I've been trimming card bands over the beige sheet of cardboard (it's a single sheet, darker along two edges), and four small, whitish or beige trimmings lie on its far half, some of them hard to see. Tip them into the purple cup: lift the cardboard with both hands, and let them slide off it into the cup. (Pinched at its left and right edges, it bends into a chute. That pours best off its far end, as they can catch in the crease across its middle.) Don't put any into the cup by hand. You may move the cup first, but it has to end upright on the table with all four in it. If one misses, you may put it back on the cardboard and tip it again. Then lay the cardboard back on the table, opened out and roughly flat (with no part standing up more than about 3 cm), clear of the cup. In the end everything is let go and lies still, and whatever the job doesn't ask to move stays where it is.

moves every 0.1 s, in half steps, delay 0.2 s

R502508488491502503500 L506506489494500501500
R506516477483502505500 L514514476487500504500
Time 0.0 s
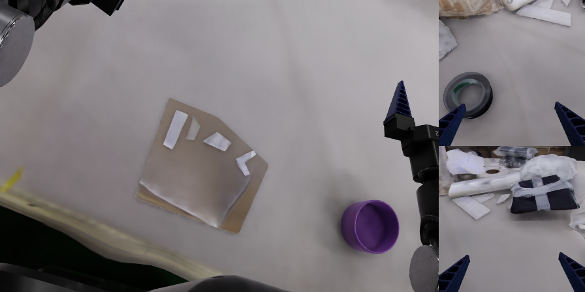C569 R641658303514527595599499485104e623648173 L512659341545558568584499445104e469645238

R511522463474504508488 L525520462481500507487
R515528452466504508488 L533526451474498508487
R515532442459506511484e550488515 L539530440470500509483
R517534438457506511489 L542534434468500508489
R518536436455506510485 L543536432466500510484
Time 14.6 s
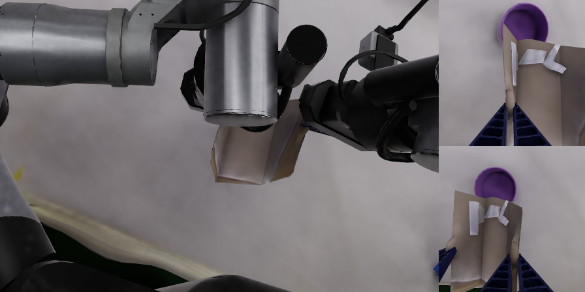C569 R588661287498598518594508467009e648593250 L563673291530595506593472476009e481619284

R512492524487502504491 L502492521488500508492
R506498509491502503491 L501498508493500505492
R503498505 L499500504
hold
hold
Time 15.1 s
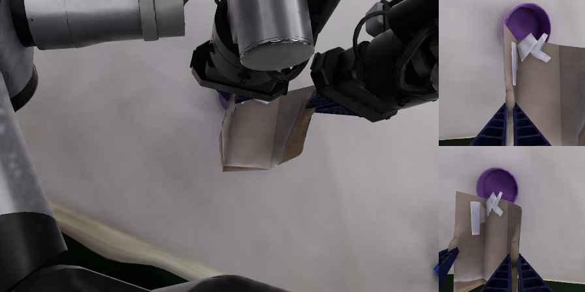C569 R590660292493600506593509464009e645590252 L564671295525597495594474479009e486614288

hold
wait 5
R506500499498500502492 L506500499498500500492
R513500498 L513500498496500501492
R518500501493500503492 L516498499491500503492
R520500502489500504492 L518496499489500504492e526480515
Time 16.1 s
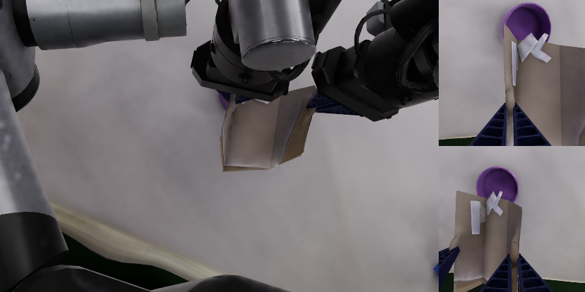C569 R590659292492600505593509464009e645590252 L565671295525597494594475479009e487613289

R519500509487502506492 L515494507487500506492e527472517
R514500515485502505492e486488512 L510492512487500506492
R513498519485504505492e477484516 L509492516485500505492
R514498523484502507492 L511492516482500507492
R516502521482502507492 L511492518482498507492
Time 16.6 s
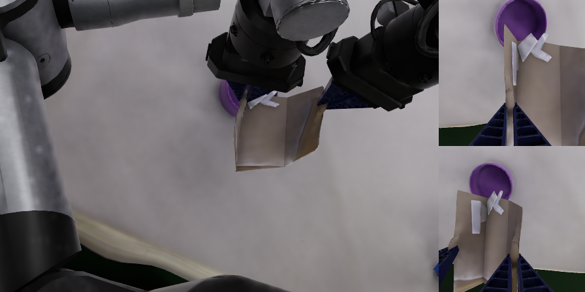C569 R594659294487599494593510464009e644590253 L568670296520596483595476481009e495609292

R517502519483504505492 L511494518485498505492e539466511
R517500517485504505492 L509494516485498505492e539464511
R515502517485504505492e453488522 L507494519486500508492
R514502513487504504492e454486518 L506494513487500506492
R516500511492504501492 L504494511489498504492
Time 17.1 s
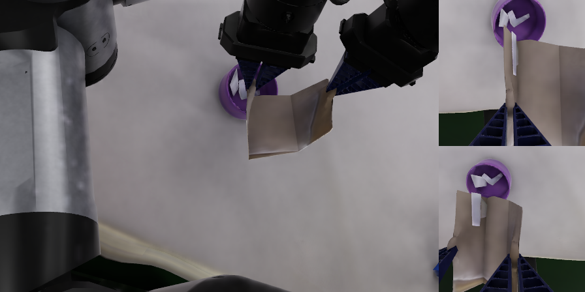C569 R597659298481596479592510462009e635589258 L571668299515594469597479484009e505604294

R509492504494502501492 L501488504493498503492
R504486499 L500482498e503472507
R503482496 L498480498e495468507
R503482496498500500492 L496482499500500502492
R502490498e498486502 L501490496
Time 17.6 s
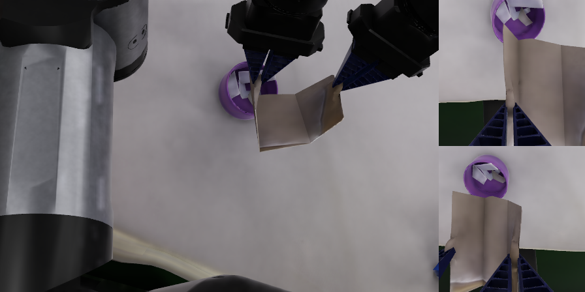C569 R599657299479594473591509460009e627587261 L571665301512592463597481486009e511600294

Re500488500
R506502501
R506500501
hold
hold
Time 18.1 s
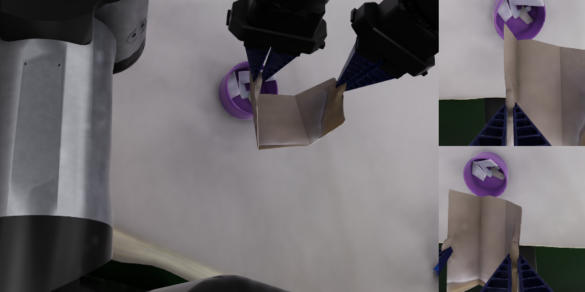C569 R599655299479594472591509460009e627585261 L571663300512592462597482486009e510598295

hold
hold
hold
hold
hold
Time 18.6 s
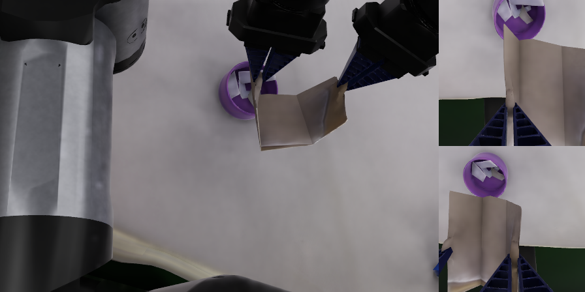C569 R599655299479594473591509460009e629585261 L571663300512592462597482486009e510598295

hold
R496502489506500499492 L497502491505500497492
R494502479511500498492 L495504483509500496492
R487504459518496493492 L488508467518502493492
R481506448522496490492 L485510457524502490492
R479508437524492490492 L481514448526504489492e419496496
R477512437526494489492 L481516448528502489492e428496493
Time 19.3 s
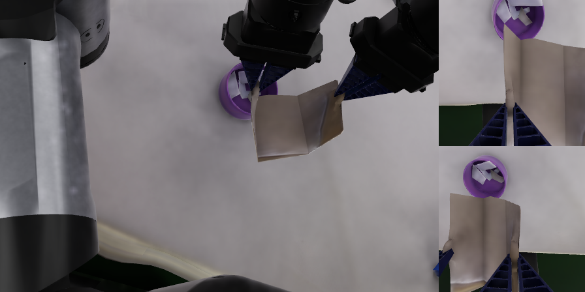C569 R598656294482597483591509459009e640582255 L570664296516595472597479486009e501599295

R477520437526494489492 L473524448528502491492
R477526437526494489492 L469528448526504489492
R477536435525494486492 L460538452528506493492
R478544431525494486492 L454544451529506499492
R481552438523494486492 L455548457528506503492
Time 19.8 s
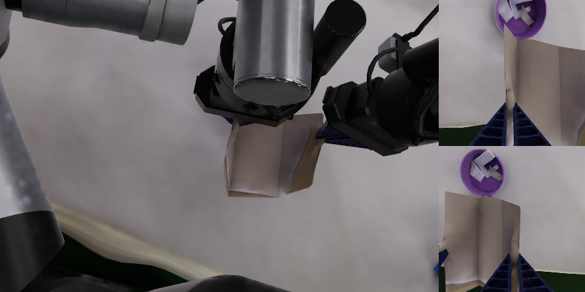C569 R593661280494599508592509463009e652578247 L564670285526597498595475480009e483599293

R482558444521492487492 L454552463526508505492
R490568455517494487492 L456558476523506508492
R494576464512496488492 L458564482520504512492
R497586473510498490492 L461572491520504516492
R498594475510498490492 L460578495519504518492e516566477
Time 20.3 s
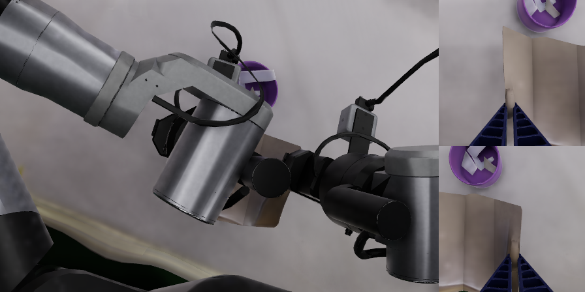C569 R589676268505596528594505467009e647585251 L553683279523595521594484470009e479607289

R502590480508500489492 L466572498518502515492e513560474
R503584482504500489492 L470566497514502515492
R504572491503500492492e483580483 L477554502509500508492
R503564492503500494492e497576471 L480546500506500501492
R501554492504502501492 L486536501504500499492
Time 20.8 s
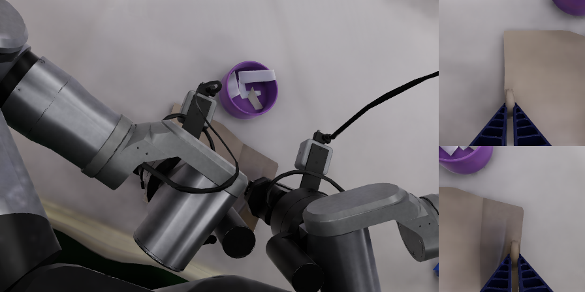C569 R588697264513592537595500469009e639603254 L546701279512593536594501467009e482620284

R499546494 L488530500500500498492
R503526494 L493514503
R500508498e504516489 L493504505
Re506514489 L495500503
L495500503
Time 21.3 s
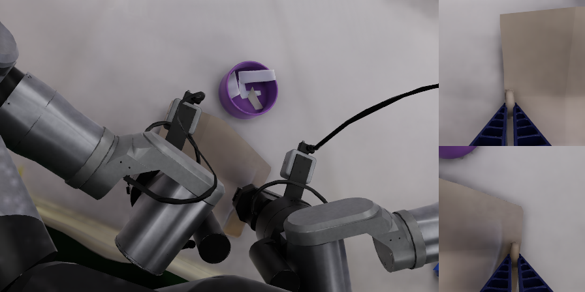C569 R588707264513591539595500469009e639614249 L544708278514592537594499466009e480622282

L497500504
hold
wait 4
R502500498500500500522 L498502502500498500522
R502500498500500500522 L498502502500498500522
R500500500502500500516 L502500498500500498516
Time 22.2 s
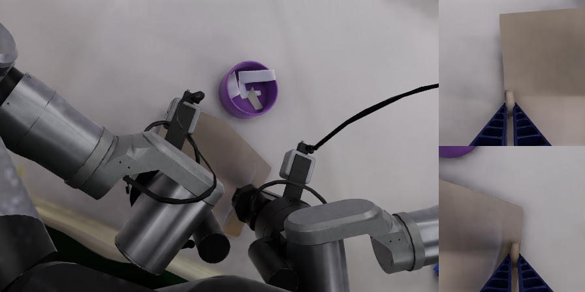C569 R588707263513591539595500468011e639615248 L543708279513592537594500467011e480622281

R496498501 L505498497
L503500494
hold
hold
R504482511502500502500 L502482511
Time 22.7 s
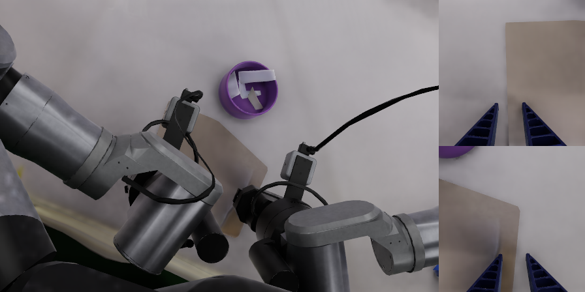C569 R589708263513591539595500468029e640615248 L543708279513591538594500467029e479622281

R510464522503500505500 L502464523501500494500
R523438541509502506512 L508436548504500489512
R528422548511500506512e554456481 L508420556504500489512
R526422547511500508512e553456477 L511416561506500487512
R523428543509502508507 L509422554506500487507e461450501
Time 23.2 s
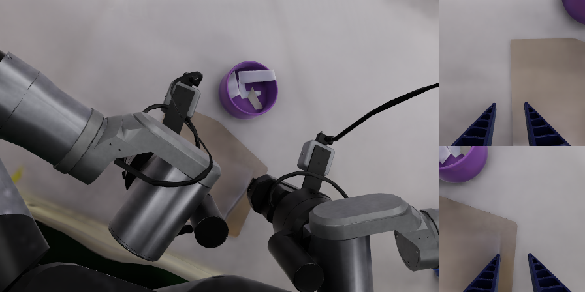C569 R592698269510590543595504468037e645609247 L543699285517591538594496467037e475616283

R516444533507500505507 L505444540504500491506e470466497
R512460524506500503500 L506462525501500494500
R506482509 L504480513
R501494506 L504490509
hold
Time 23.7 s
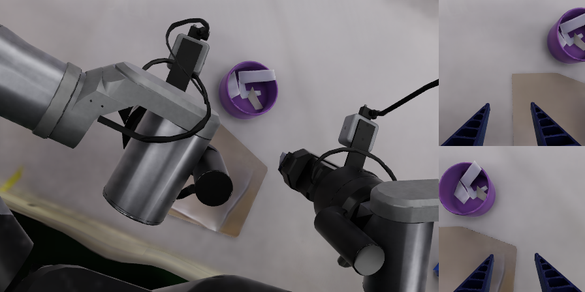C569 R596685277506588548594511468049e654599244 L544685295524588540594490467049e468605285

hold
hold
hold
hold
hold
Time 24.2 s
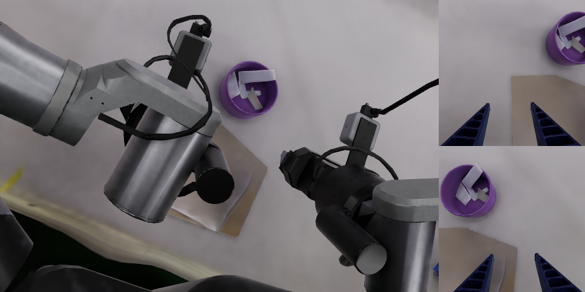C569 R596684277506587548594511468049e654599244 L545684295524588541594489467049e468604285

hold
hold
hold
hold
hold
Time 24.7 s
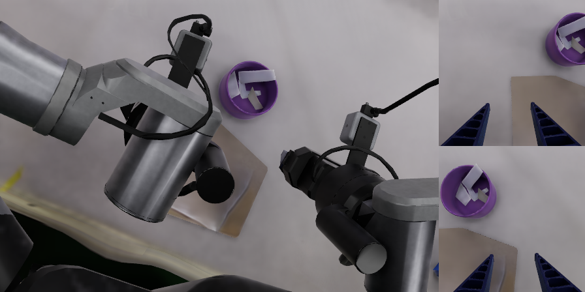C569 R596684277506587548594511468049e654599244 L545684295524588541594489467049e468604285

hold
hold
hold
hold
hold
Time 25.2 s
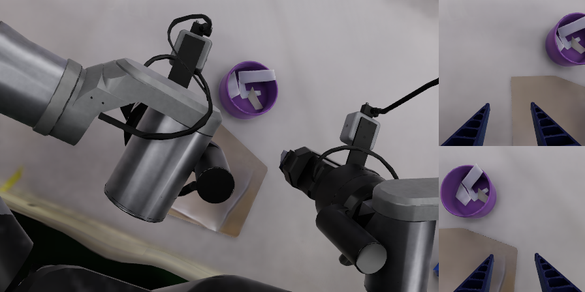C569 R596684277506587548594511468049e654599244 L545684295524588541594489467049e468604285

done
